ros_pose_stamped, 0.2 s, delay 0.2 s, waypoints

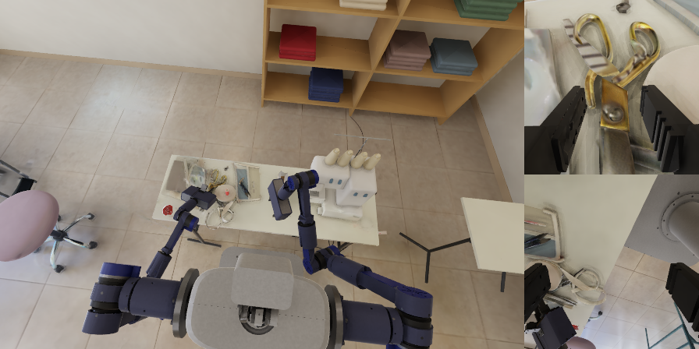R 394 -21 241, 0 19 -98, -94 -33 -7, 67. L 528 323 48, 74 -22 -63, -28 -96 1, 31. Camera 19 9 1312, 44 3 -90, 11 -99 2
right_pose: {position: {x: 0.3941, y: -0.0210, z: 0.2407}, orientation: {x: -0.814, y: 0.573, z: 0.053, w: 0.078}}
right_gripper: {position: 0.0666}
left_pose: {position: {x: 0.5282, y: 0.3229, z: 0.0482}, orientation: {x: 0.894, y: -0.126, z: 0.425, w: 0.066}}
left_gripper: {position: 0.0310}

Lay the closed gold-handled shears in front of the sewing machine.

right_pose: {position: {x: 0.3945, y: -0.0214, z: 0.2404}, orientation: {x: -0.815, y: 0.571, z: 0.053, w: 0.079}}
right_gripper: {position: 0.0652}
left_pose: {position: {x: 0.5268, y: 0.3237, z: 0.0414}, orientation: {x: 0.894, y: -0.126, z: 0.425, w: 0.066}}
